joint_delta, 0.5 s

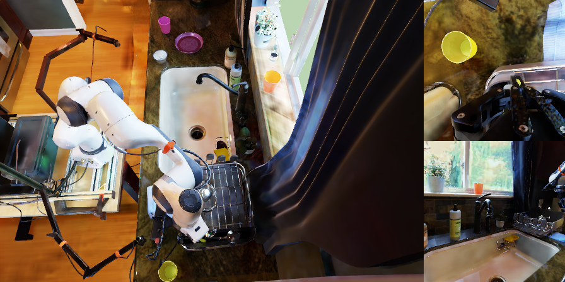R joints -10 25 -36 -95 4 114 -43, 461 -456 186, -17 -12 -98, 4 99 -13, 3. Camera 572 -623 1303, 2 45 -89, 100 -3 1

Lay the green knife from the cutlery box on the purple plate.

R501511497497502512501497
